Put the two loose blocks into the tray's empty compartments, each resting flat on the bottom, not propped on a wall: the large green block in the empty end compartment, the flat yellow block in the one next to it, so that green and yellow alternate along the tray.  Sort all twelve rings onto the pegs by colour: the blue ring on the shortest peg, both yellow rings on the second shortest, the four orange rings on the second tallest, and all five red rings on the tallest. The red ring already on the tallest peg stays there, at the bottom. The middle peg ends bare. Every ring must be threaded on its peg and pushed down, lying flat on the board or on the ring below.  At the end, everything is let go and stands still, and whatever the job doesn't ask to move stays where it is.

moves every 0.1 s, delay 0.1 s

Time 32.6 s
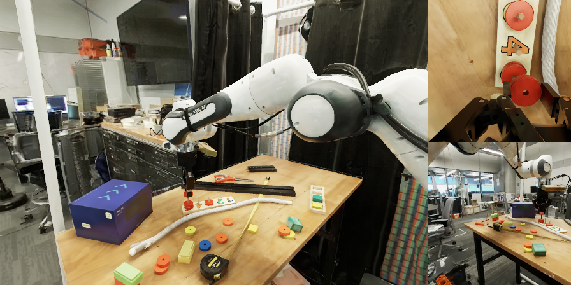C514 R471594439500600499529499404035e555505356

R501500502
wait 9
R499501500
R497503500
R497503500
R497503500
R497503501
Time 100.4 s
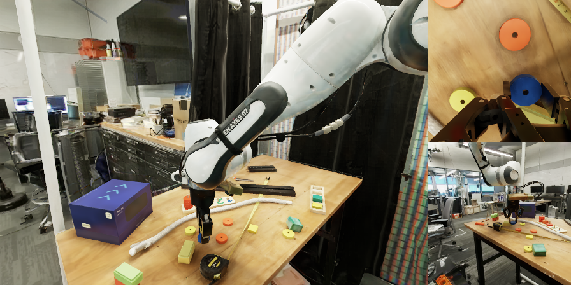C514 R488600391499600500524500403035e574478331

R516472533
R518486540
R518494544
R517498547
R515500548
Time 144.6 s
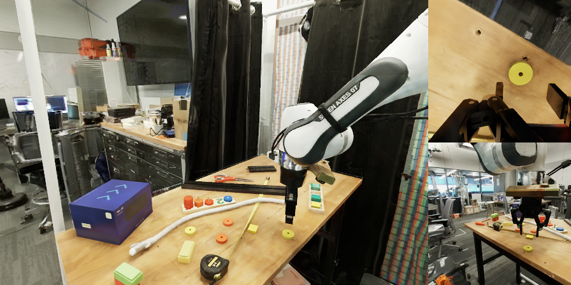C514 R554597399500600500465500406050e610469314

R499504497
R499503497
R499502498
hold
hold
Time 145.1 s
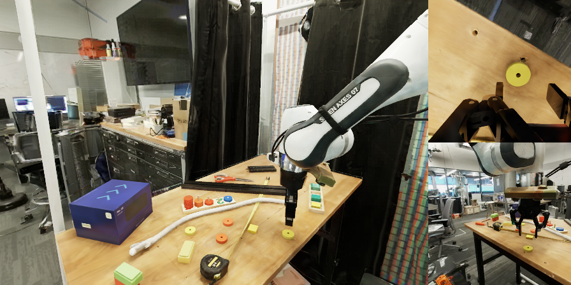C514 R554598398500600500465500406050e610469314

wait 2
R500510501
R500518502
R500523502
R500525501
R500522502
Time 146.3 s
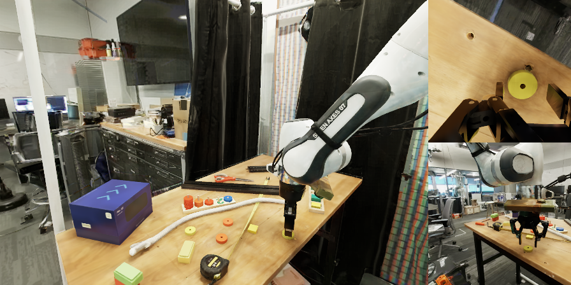C514 R554607399500600501464501407050e604470320

R499508501
R499508501
R499507501
R499506500
R499505500
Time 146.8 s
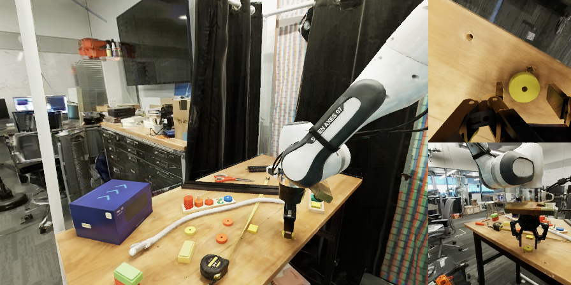C514 R554609399501600501463501407050e603470321

R499504500
R499503500
R499502500
R499502500
R499502501499499500471
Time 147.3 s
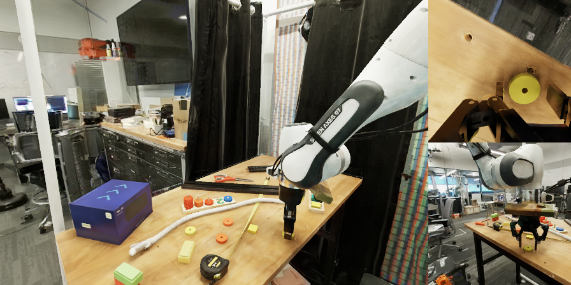C514 R554610399500600500464500407050e603470322

R500501501500499500471
R500500501500500500474
R499500501500500500484
R499500501500500500486
R499500501500500500486
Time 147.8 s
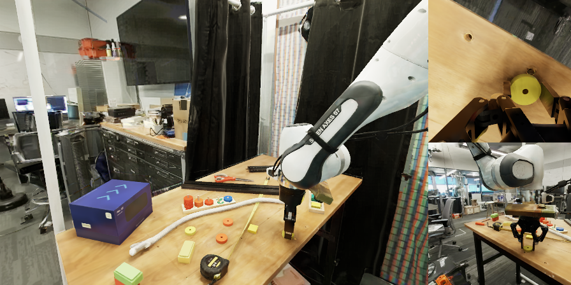C514 R554610399500600500464500407035e603470322

R499500501500500500486
hold
R499479502
R498458502
R493448506500498500490
R490445508499496499490
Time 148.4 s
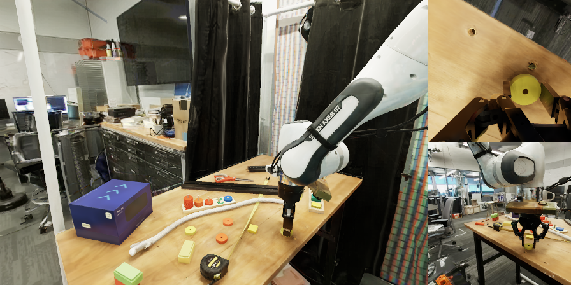C514 R552605401499600500465500406035e604470320

R485455512499493498490
R482467516499491498490
R477481521499490497490
R473491525498490497490
R470497528498489496490
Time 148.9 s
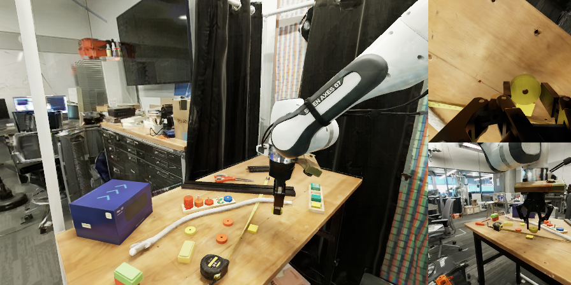C514 R544592407497600502474501403035e604470320

R468500530497489496490
R467501531497489496490
R466500532497489497490
R466500532497488497490
R465499532497488497490
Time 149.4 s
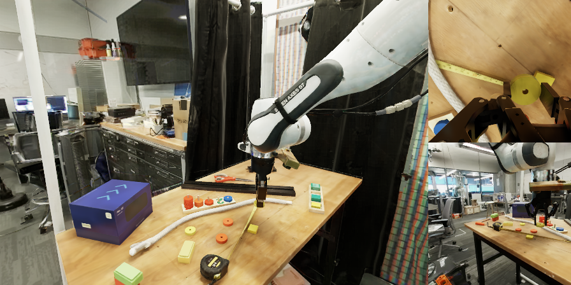C514 R532593418498600502489502401035e593472329

R465499532498488497490
R465498532498489497490
R465498532497489497490
R465498532497489498490
R465498533497489498490
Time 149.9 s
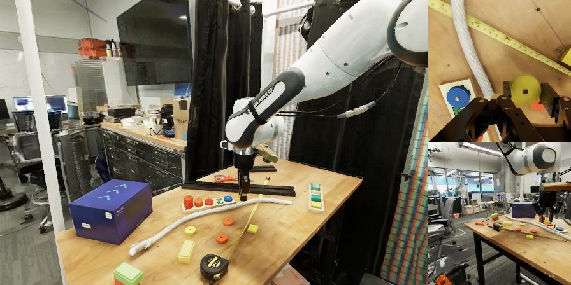C514 R519593430498600502504502400035e582478338

R465498533497489498490
R466497533497489498490
R467497533497489498490
R477497526497492498490
R481501523497494499490
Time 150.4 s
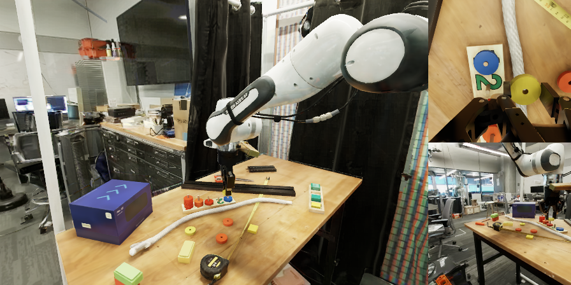C514 R506593441499600502519502402035e572486347

R484503520497495499490
R486503518497496499490
R491505513497497499490
R495506509497499499490
R499506506497500499490
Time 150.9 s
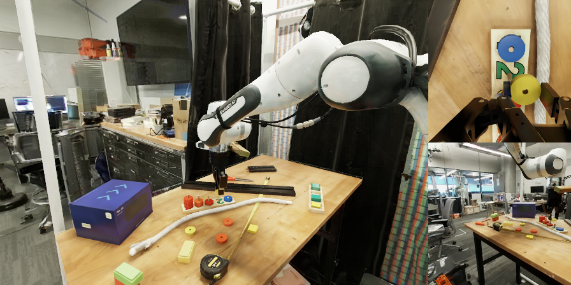C514 R500597446500600502524502403035e567492352

R500505504497500499490
R501504504
R501503503
R501503504
R500501503
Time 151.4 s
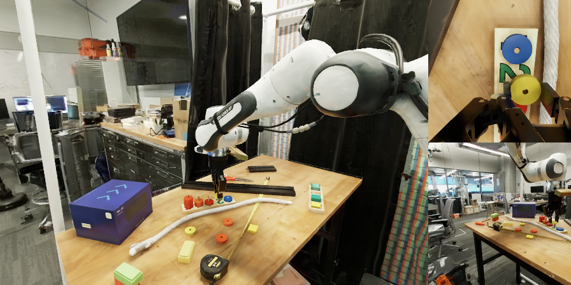C514 R500601447501600501525501403035e565494354

R500499503
R500497503
R501495503
R501495503
R502496503
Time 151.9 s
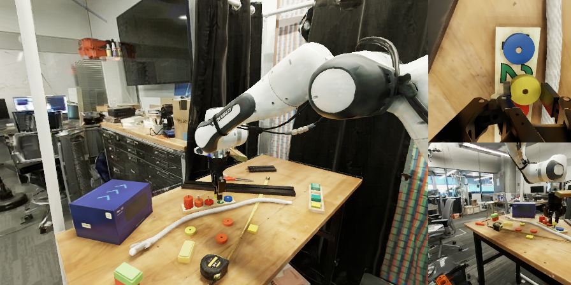C514 R500602447500600501525501403035e565495355

R503497501
R502498499
R501499498
R500500498
hold
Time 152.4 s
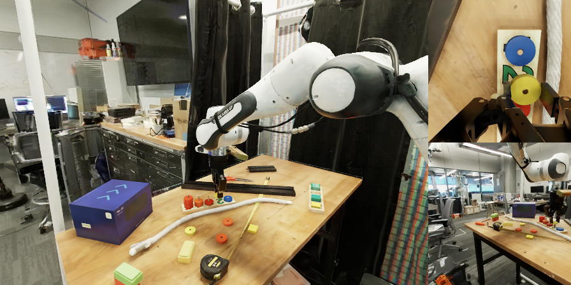C514 R500601448500600500524500403035e566495355

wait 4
R500501503
R499503505
R499503505
R500503504
R501502503
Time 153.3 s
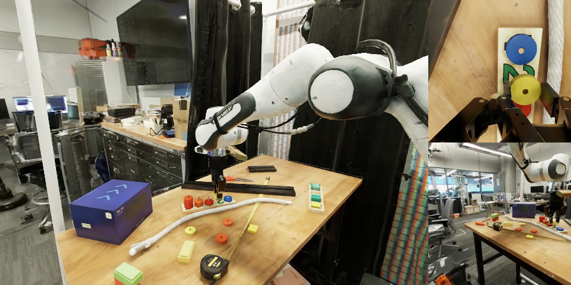C514 R500602448500600500524499403035e565496356

R501501502
R501500502
R501500502
R501501502
R501501502
R501502501
hold
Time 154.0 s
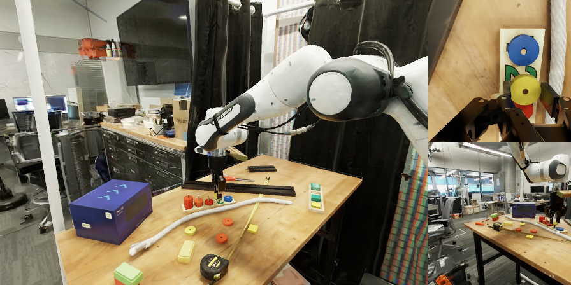C514 R500602449500600500524499403035e565496356

hold
R500501501
R500501501
R500502501
R500503501
R499504501
R499503501
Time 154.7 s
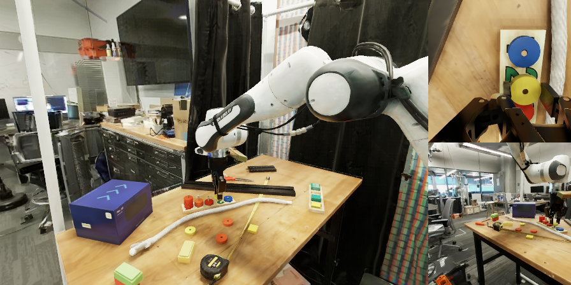C514 R500603448501600499524499403035e565497357

R499502501
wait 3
R499504501
R500507501
R500511501
R500513502
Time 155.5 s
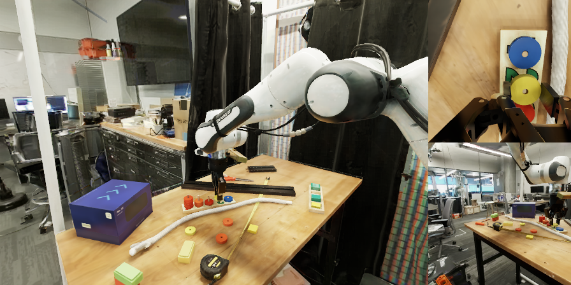C514 R500605448501600499524499403035e564497357

R500510502
R500506501
R500503501501500502516
R500501501501500502516
R500501501501500502516
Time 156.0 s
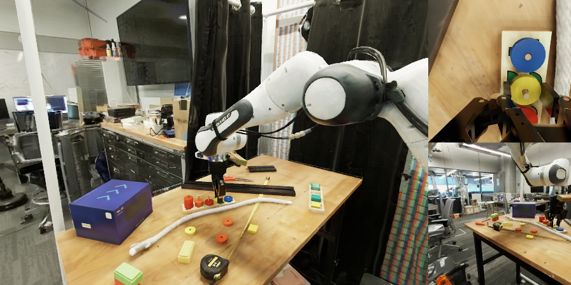C514 R500607449501600499524499403043e564498358

R500501500501500502508
hold
R500501497
R500501496
R500499496
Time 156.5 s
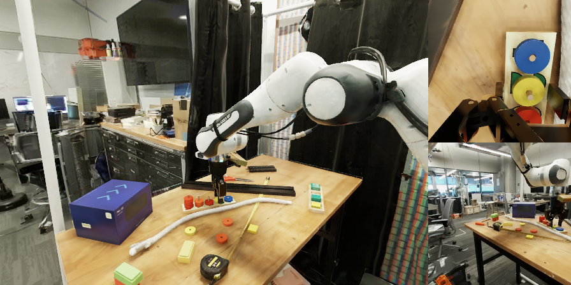C514 R500608450500600500524500403051e564498358

R500498497
R500497497
R500497498
R500493498
R500490498
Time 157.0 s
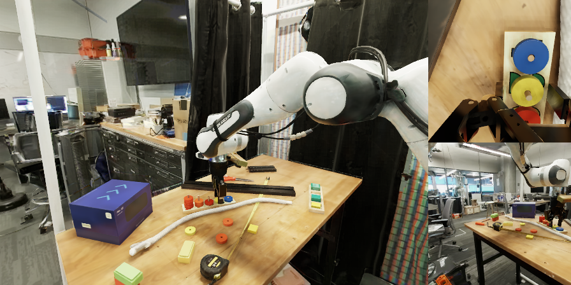C514 R500607449500600500524500403051e565497357

R501474495
R502459492
R505458482
R509462471498500498500
R513476460498500497500
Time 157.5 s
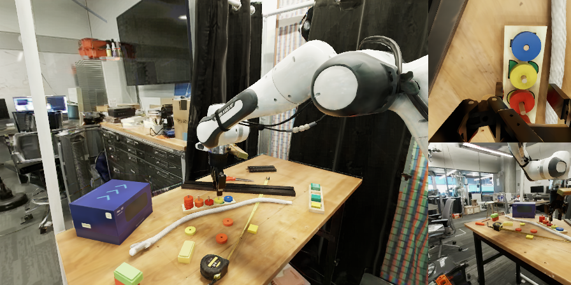C514 R499596448497600501524502403051e568492353

R515489452498500496500
R517497448498500496500
R517500449500501496500
R514500465501501496500
R514502470502502497500
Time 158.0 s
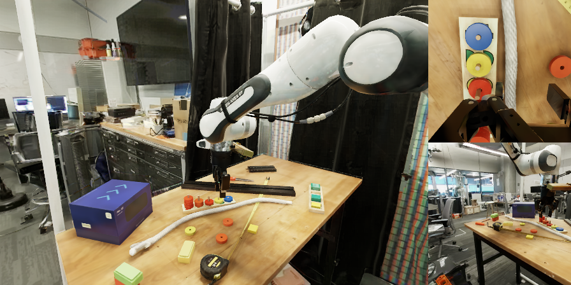C514 R502593431497600497526498404051e573484345

R513503475503502497500
R512505477503502497500
R510503484503501497500
R508504487503501497500
R507505490503501497500
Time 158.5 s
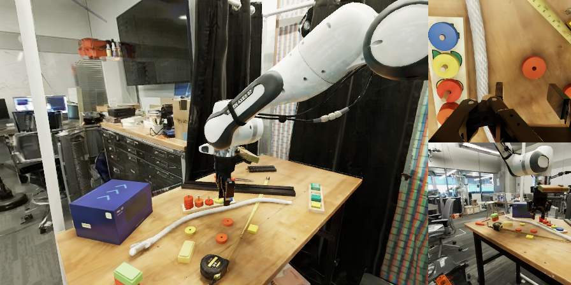C514 R505595422497600497526498404051e577480340

R506506492503502497500
R505506493503502497500
R504505495503502497500
R504504495503501497500
R504504496503501497500
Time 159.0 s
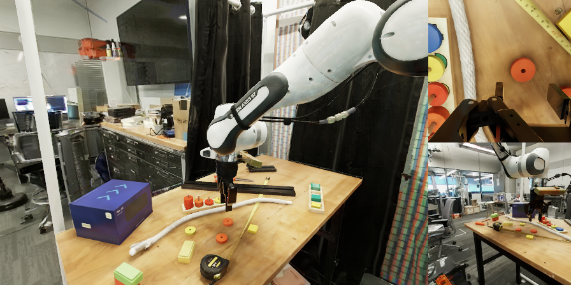C514 R506597418498600497526498403051e578479338

R504503496503501497500
R503501499503501497500
R502500501503501497500
R502499503503502497500
R502498504503502497500
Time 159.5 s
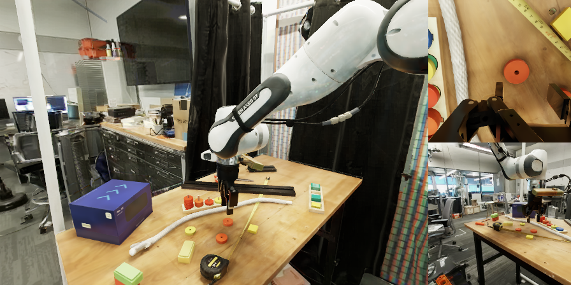C514 R507598416498600497526498404051e578478337

R501499505503502497500
R500499504502501498500
R500499503
R500499503
R500499503
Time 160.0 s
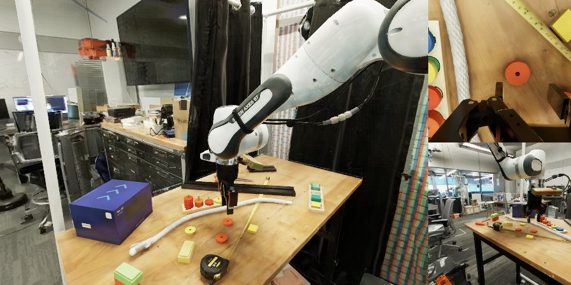C514 R507598416500600500525500403051e578478337

R500499503
R500500502
R499500502
hold
hold
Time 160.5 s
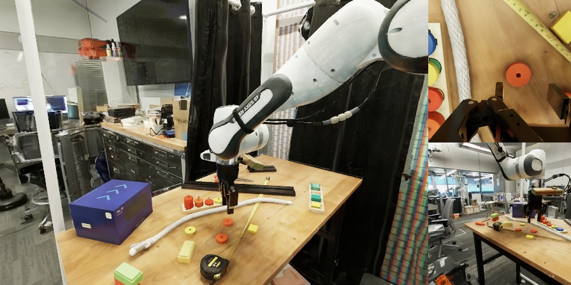C514 R507598417500600500525500403051e578479337

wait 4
R500511500
R500519500
R500525500
R499526501
R499523500
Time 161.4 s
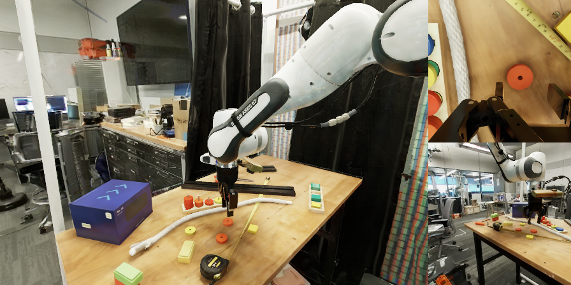C514 R507603417501600500525500403051e577480339

R499519499
R499515498
R499510498
R499509497
R499510497
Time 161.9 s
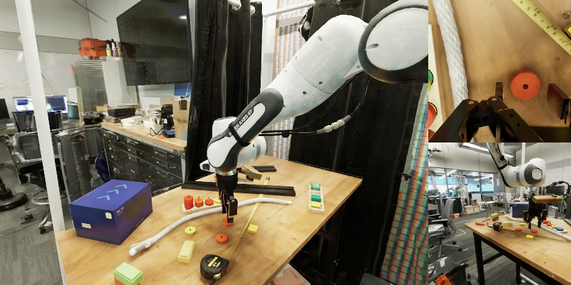C514 R507607418502600500525500403051e574482341

R499509497
R499509497
R500508496
R499507496
R499506496
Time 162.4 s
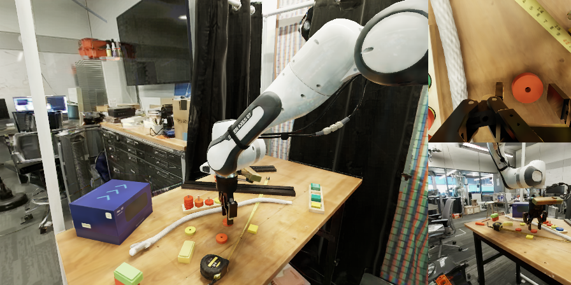C514 R507609418502600500525500403051e573482341

R499504496
R499504496
R499503496
R500503495
R500502495499500502470
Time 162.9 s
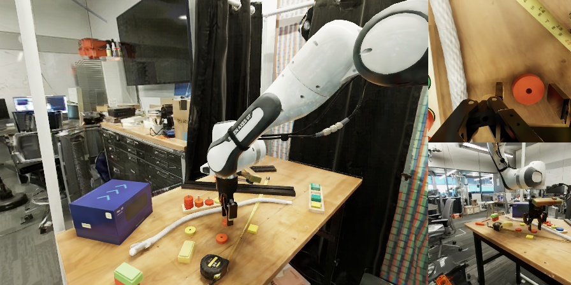C514 R507610418501600500525500403051e573482341

R500501496499500501470
R500499498500500501473
R500498499500500501483
R500498499500500500486
R501498499500500500486
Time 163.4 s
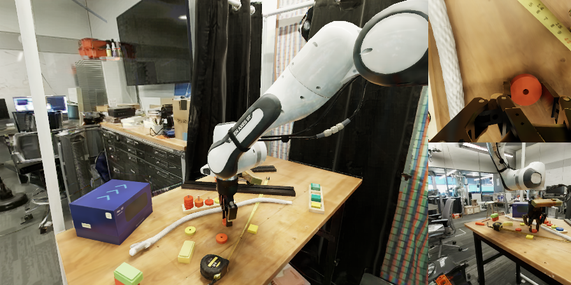C514 R507611417500600500525500403035e573482341

R501498499500500500486
R502498500
R502498500
R501498500
R501499500
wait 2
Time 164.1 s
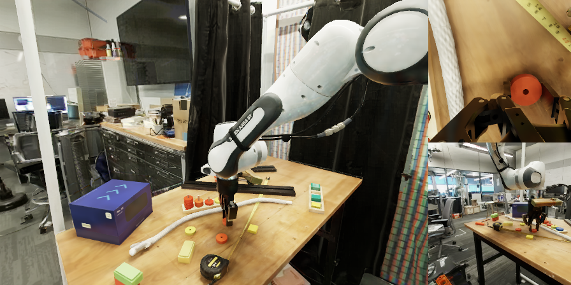C514 R507610417500600500525500403035e574481340

hold
R500479501
R500457501
R496447505
R493443508
R488455516
R483468522499500497490
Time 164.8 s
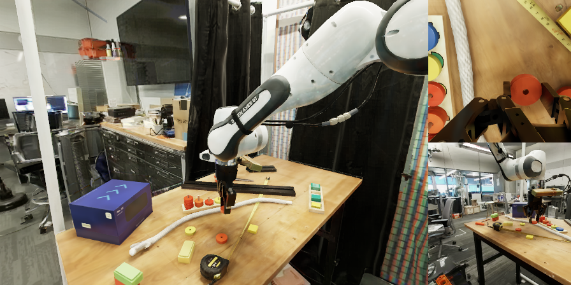C514 R504595418497600501525501403035e577479338

R478484528499500496490
R472494533499500496490
R467503537499500496490
R464507539499500496490
R462508540498501496490
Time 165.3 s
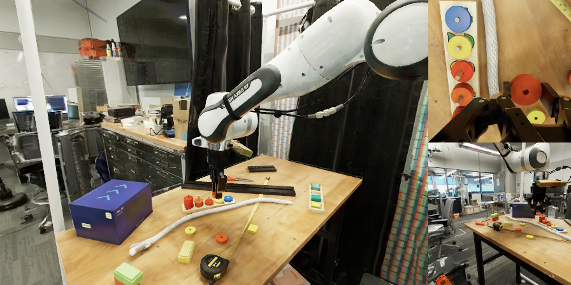C514 R496588427497600501526502403035e574482341

R462508539498501496490
R469506530498501497490
R471507527498501497490
R474508523498501498490
R475508521498501498490
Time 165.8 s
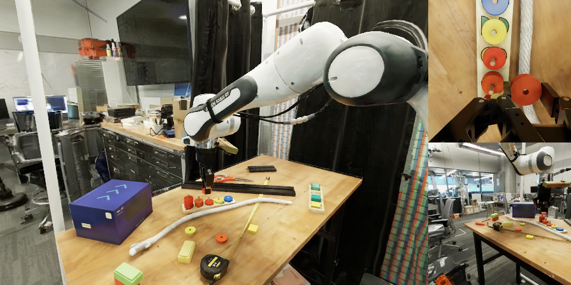C514 R487590437499600502526502404035e566491349

R480507516498502498490
R484510512498502498490
R487513509498502498490
R489514506498502498490
R490514505498502498490
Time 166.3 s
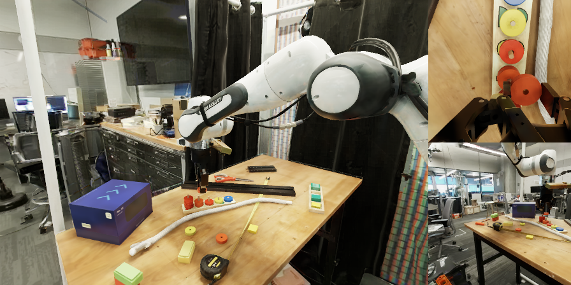C514 R483592441499600502526502404035e562496353

R490513505498502499490
R490513505
R490512505
R491510504
R491508504
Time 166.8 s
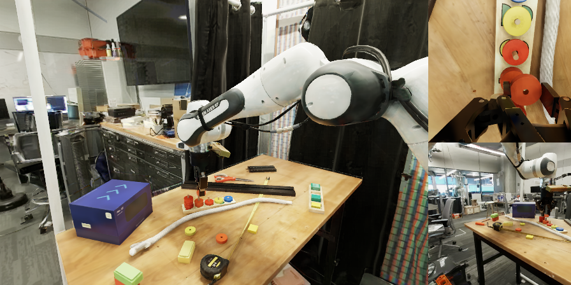C514 R483595442499600501526501403035e561498354

R492506503
R492504503
R492504503
R492504503
R494504502
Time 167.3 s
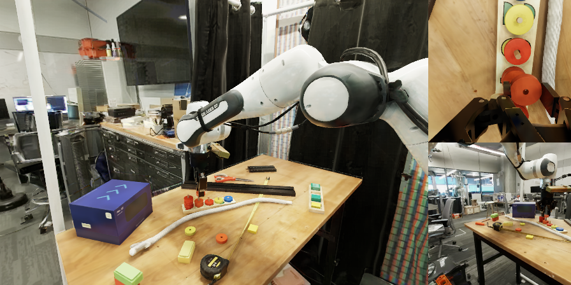C514 R482596442499600501526501403035e560499355

R496503501
R498501500
hold
R500498499
R501498499
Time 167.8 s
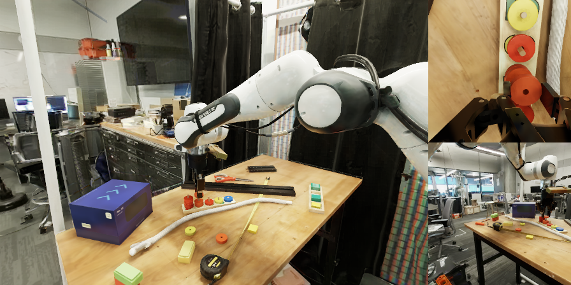C514 R480597443500600500525500403035e559501356

R501498499
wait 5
R500501500
R498503502
R498503502
R498503502
R498504502
R498504502
R498504502
R498503502
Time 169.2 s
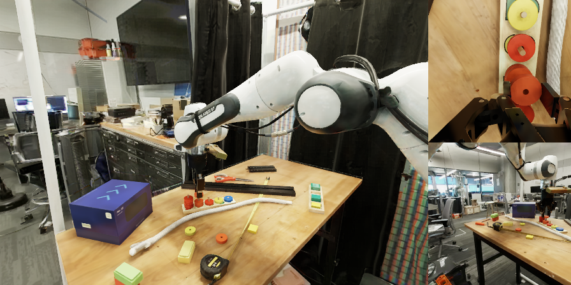C514 R480598443500600500525500403035e558502356

R498502501
hold
hold
R500500500
hold
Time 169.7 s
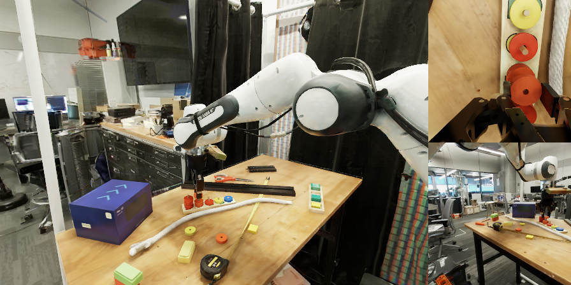C514 R480598443500600500525500403035e558503357

R501501500
R501502500
R501502500
R501504500
R500505500
R500504500
R500503501
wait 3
R500504501
R501508500
R502511499
